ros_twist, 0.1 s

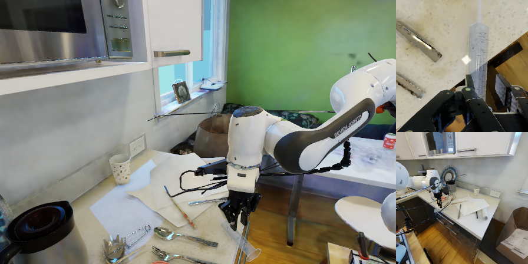R 443 13 69, 1 -1 -100, -58 -82 0, 33. Camera 331 530 556, 40 -84 -36, -91 -42 0

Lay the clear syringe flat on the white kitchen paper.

twist: {linear: {x: 0.000, y: -0.001, z: -0.063}, angular: {x: 0.00, y: 0.00, z: 0.00}}
gripper: {position: 0.060}
